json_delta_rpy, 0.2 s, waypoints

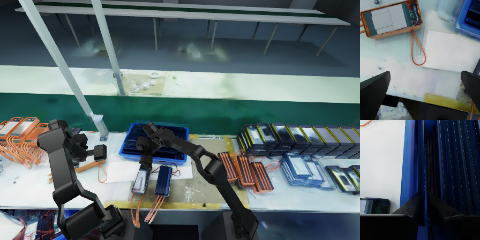R 330 211 65, 4 59 -80, 100 -8 -2, 6. L 210 407 197, 21 5 -98, 25 -97 1, 85. Camera -102 30 815, 68 -2 -73, 1 -100 3

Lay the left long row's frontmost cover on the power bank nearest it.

{"right": {"position": {"x": -0.2, "y": -0.3, "z": 11.7}, "rotation": {"roll": -0.2, "pitch": 0.1, "yaw": 0.0}, "grip": 0.00}, "left": {"position": {"x": -0.1, "y": -0.1, "z": 0.1}, "rotation": {"roll": 0.1, "pitch": 0.0, "yaw": 0.1}, "grip": 1.00}}
